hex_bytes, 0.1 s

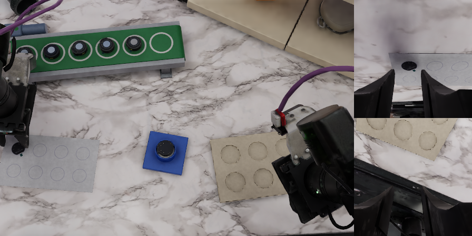R 219 737 143, -16 95 28, 87 0 49, 43. L -298 827 269, 0 100 0, 100 0 -6, 37. Camera 853, 1 94 35, 100 -1 0

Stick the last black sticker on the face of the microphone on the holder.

8008008008008008007DB8077FF7FD800800800933
